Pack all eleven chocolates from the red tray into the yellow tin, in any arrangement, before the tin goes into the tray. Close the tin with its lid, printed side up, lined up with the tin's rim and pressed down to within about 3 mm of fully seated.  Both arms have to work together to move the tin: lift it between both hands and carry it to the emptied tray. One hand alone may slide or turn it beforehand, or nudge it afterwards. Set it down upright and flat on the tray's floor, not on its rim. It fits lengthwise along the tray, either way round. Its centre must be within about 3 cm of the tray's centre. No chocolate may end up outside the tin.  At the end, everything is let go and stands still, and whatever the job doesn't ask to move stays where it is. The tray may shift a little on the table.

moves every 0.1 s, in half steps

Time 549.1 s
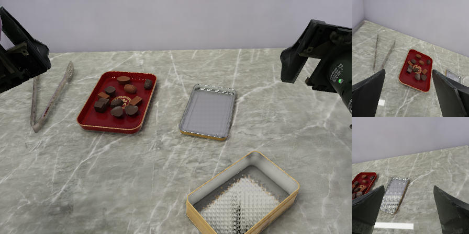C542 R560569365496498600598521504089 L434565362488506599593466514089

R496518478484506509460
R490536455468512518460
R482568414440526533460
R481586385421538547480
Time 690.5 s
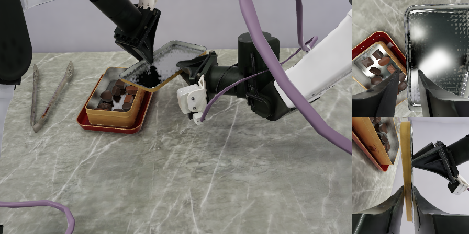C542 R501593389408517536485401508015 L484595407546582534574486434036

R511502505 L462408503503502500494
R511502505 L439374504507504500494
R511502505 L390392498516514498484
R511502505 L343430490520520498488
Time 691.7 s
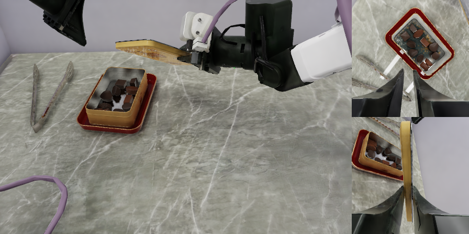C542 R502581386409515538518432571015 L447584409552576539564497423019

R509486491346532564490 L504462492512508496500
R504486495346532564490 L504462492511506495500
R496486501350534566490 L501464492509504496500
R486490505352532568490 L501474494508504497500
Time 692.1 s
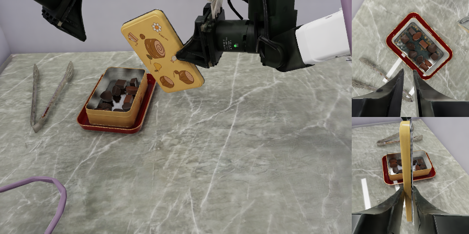C542 R501578387410516541541497591015 L448579409554573541561499421019

R479510512352532568490 L498490497
R473526517350532569490 L496506501
R467532526351532570490 L494514502
R463528534355534573490 L496512501
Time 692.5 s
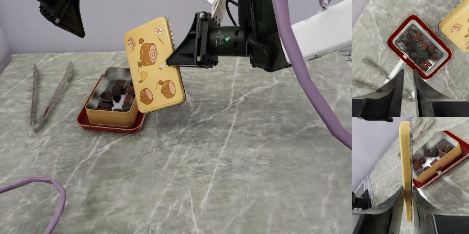C542 R497586388411521541544566560015 L448577408555572542560500420019

R450532551378532566490 L498510501
R441536562397530559490 L498510501
R431548572432524546490 L498508501
R427558573456518534490 L500508503
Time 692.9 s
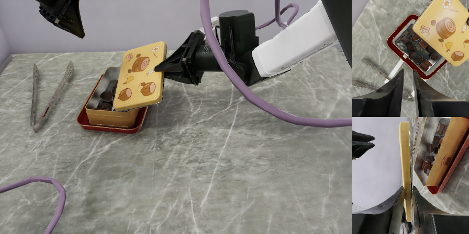C542 R489599397413524543532594513015 L448578408555572542560500420019

R434540555477512526490 L500508503
R447520543490508520490 L500508503
R471486528499506516490 L500508503
R486470522507506513490 L500508503
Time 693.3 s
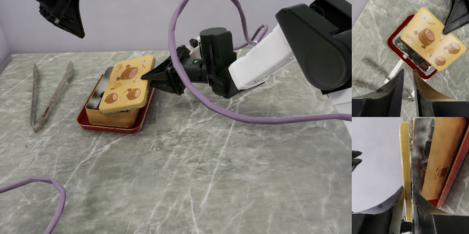C542 R481607402412523543527596503015 L448578408555572542560500420019

R496470515505506511490 L500508503
R498474511506504508490 L498506501
R499478508505504506490
R499480508505504506490
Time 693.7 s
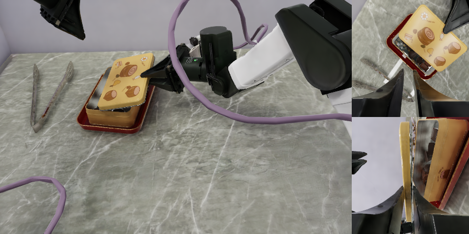C542 R481606403412521543525597503015 L448579408555573541560499420019

R499480508505504506490
R499484506504504505490
R498490504
R500494503
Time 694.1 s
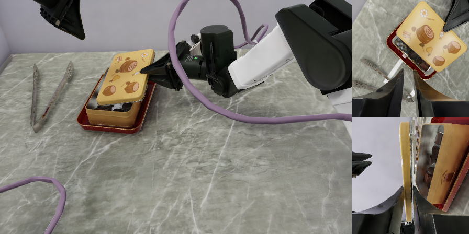C542 R481604404413519545523597504015 L448579408555573541560499420019

hold
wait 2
R489494495
R480488492500502500490
R459494495
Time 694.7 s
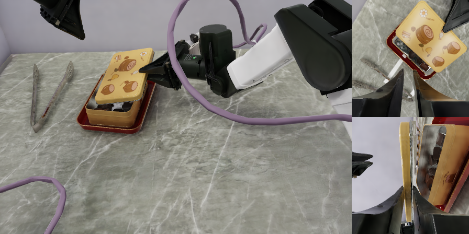C542 R480603403413518546523597505015 L448579408555573541561500420019

R443502499
R444514504
R456538507496502498490
R481564504491504494490
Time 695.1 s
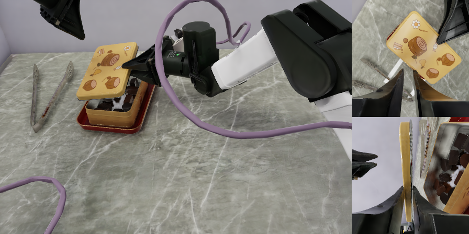C542 R470601403412514546520598509015 L448579408555573541561500421019

R496572505488504494490
R504562505491504494490
R504546505
R502528506
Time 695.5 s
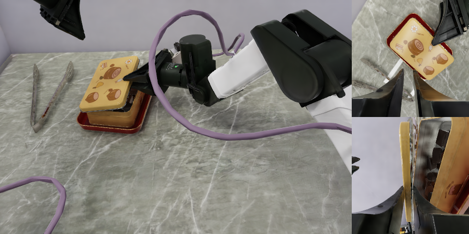C542 R470610403413518546523597504015 L448579408555573541561500421019

R503516508
R504506512
R505504514
R509506516
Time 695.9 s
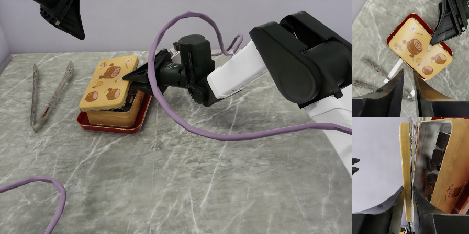C542 R469609404413517546522597505015 L448579408555573541561500421019

R512512516
R513520511492502499490
R513526508487502499490
R516530506483502500490
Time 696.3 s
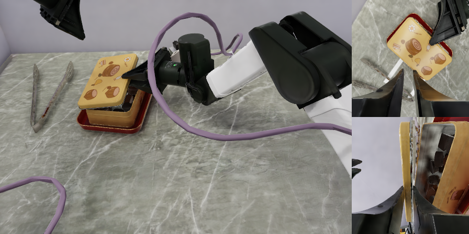C542 R469609405413517547521598504015 L448579408555573541561500421019

R520534503480504502490
R523536501482502503490
R524538500486502505490
R523540498491500504490
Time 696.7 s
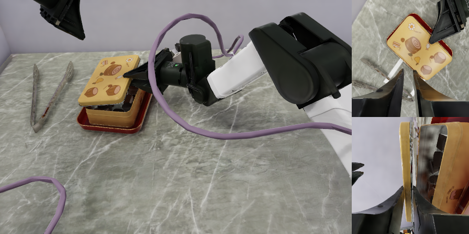C542 R470609406413516547518598500015 L448579408555573541561500421019

R524544495492500506490
R521544492492498503490
R519542489493498500490
R516536488493498497490
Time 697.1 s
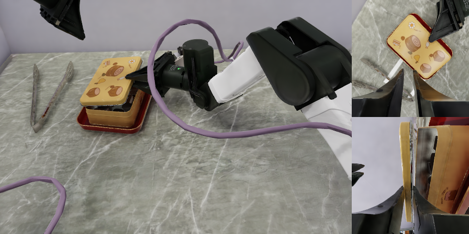C542 R471610406413514548515599499015 L448579408555573541561500421019

R515532489493498497490
R515532489492498496490
R515532489492498496490
R513530491492498496490
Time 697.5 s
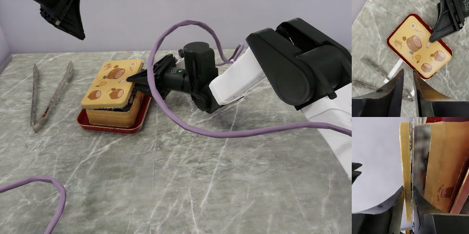C542 R472613405413515548516599498015 L448579408555573541561500421019

R509520496
R504508499
R502506499
R499506498
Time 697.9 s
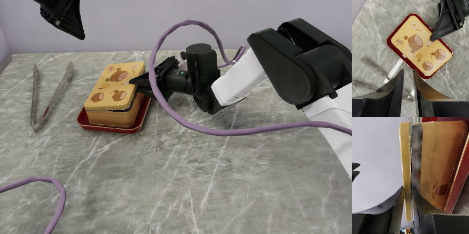C542 R473614405413516547516599497015 L448579408555573541561500421019

R499506498
R499504498
hold
hold
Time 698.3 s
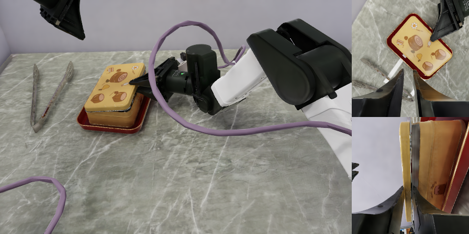C542 R473614405413516547516599496015 L448579408555573541561500421019

hold
R499500498500500500514 L500498500500500500531
R500498500500500500506 L500498500500500500531
R506496498500500500507 L500500500500500500524
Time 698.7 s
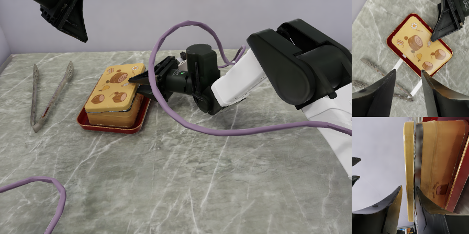C542 R473613405413515547515599497022 L448579408555573541561500421049

R513500498
R525498497
R536498496
R573490485
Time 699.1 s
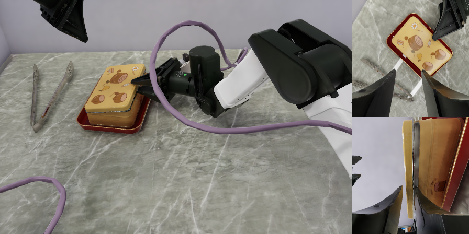C542 R475614404413514547514599496021 L448579408555573541561500421050

R602484478
R614466460501500494500 L512518499
R608428452512498499500 L525538497
R588386444521496505500 L551580495
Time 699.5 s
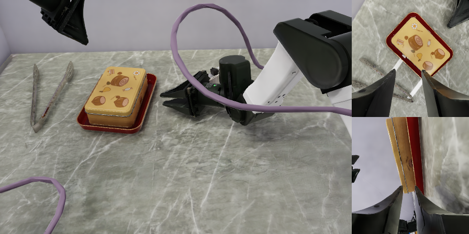C542 R495619397416525547519597483021 L448582408554573541561499421050

R574366442527494507500 L571612496
R552382453527492507500 L583622502
R540410464524494505500 L580616511509498499500
R523444481520494503500 L551598523512496499500
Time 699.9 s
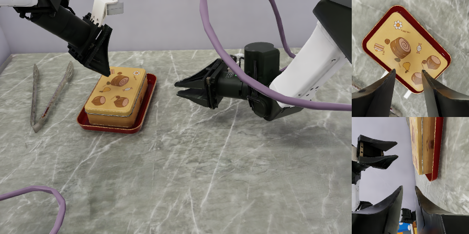C542 R503606390414520547516598489021 L459601403555575537560496420050

R513464491516496501500 L530590528513494498500
R502468496514496499500 L515574528510496497500
R499466498516498501500 L511572522506496498500
R500466500516498501500 L509572509497498500500
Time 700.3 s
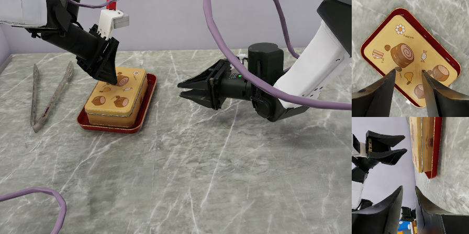C542 R504606389414520546517598489021 L460608406555572543561500421050

R500466500516498501500 L506574495491498501500
R500468500513498501500 L503578483484498504500
R500472500511498502500 L500582473480498507500
R500484500506500501500 L498584467476498508500
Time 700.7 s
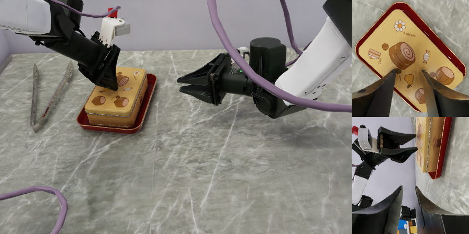C542 R504602389413516547516599496021 L460613406554574541562499421050

L496584461474498509500
R501508502 L500572466477498506500
R501508502 L500572466477498506500
R501508502 L509534489491500501500
R501508502 L515496511505502496500
R501508502 L511448509
R501506502 L506400508
R501506502 L483360510
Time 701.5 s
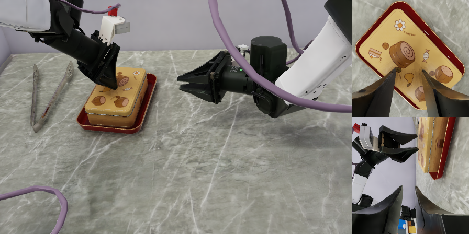C542 R503601389413515547516599497021 L460608407553574541562499421050

R501506502 L460336509
R501506502 L443346499
R501506502 L430376489494504499500
R501506502 L448424479489506498500
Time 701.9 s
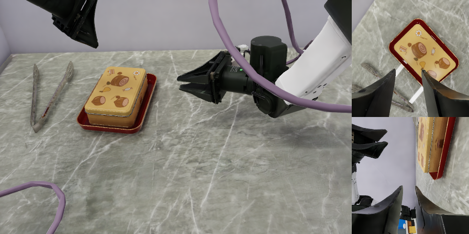C542 R503601389413515547516599497021 L450582412552570549564505424050

R501506502 L470458472486510498500
R501506502 L494498475483510497500
R500506500 L508520480483510497500
R500504500 L510530490488508497500
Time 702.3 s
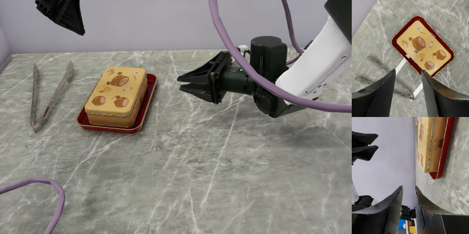C542 R504601389413516547516599496021 L447575408552572546564503423050

L509532496490508497500
L508530501493508497500
L510528503493506497500
L508526504493506497500
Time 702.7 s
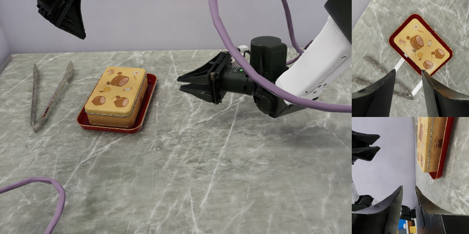C542 R504601389413516547516599496021 L447578408553573543562500422050

L507516503
L506500501
L503488500
L503486500
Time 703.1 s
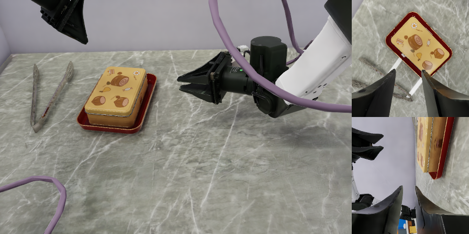C542 R504601389413516547516599496021 L448580408555573541561498421050

L501488502
L502492499
L500492500
L499496498
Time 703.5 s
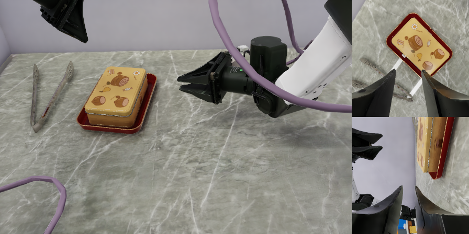C542 R504601389413516547516599496021 L448579408555573541561499421050

L499496498
L499496498
L499496498
L499496498
L499496498
L500496500
L499496498
L499496498
L499496498
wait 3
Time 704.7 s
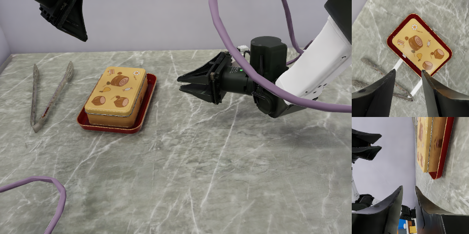C542 R504601389413516547516599496021 L448578408555573541561499421050

hold
L500504500
L500504500
L500504500
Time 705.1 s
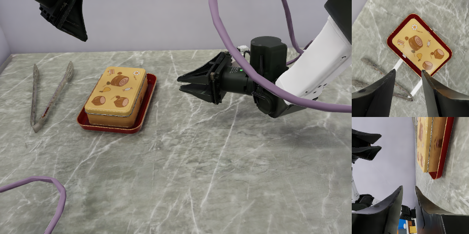C542 R504601389413516547516599496021 L448578408555573542561499421050

L500504500
hold
L498504501
L498504501
